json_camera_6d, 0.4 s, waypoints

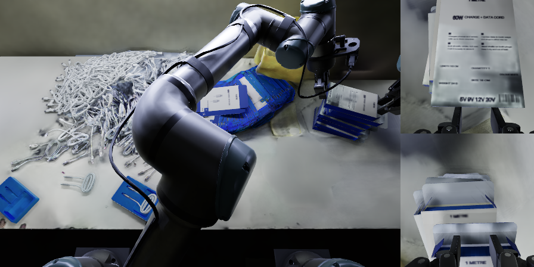R 580 -85 707, -19 40 90, -38 81 -44, 35. L 416 -141 748, 45 58 68, -37 81 -45, 35. Camera 768, -1 -47 -88
{"right": {"position": [0.580, -0.085, 0.707], "rotation": [0.903, 0.430, 0.004, -0.385, 0.811, -0.440], "gripper": 0.035}, "left": {"position": [0.416, -0.141, 0.748], "rotation": [0.813, 0.056, -0.579, -0.374, 0.813, -0.447], "gripper": 0.035}}

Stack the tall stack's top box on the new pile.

{"right": {"position": [0.513, -0.060, 0.693], "rotation": [0.921, 0.388, 0.039, -0.330, 0.831, -0.448], "gripper": 0.035}, "left": {"position": [0.351, -0.107, 0.724], "rotation": [0.844, 0.048, -0.535, -0.330, 0.832, -0.446], "gripper": 0.035}}
